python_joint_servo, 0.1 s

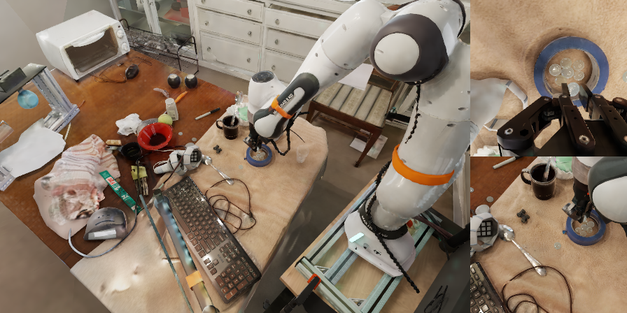R joints -4 16 8 -139 -8 154 12, 488 44 57, -1 -1 -100, 2 100 -1, 17. Camera 37 560 888, 45 -40 -80, -66 -75 0
arm.servo_j([-0.062, 0.272, 0.137, -2.425, -0.136, 2.694, 0.207])
arm.gripper.move(0.017)

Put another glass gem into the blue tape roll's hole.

arm.servo_j([-0.083, 0.288, 0.148, -2.445, -0.117, 2.732, 0.164])
arm.gripper.move(0.000)
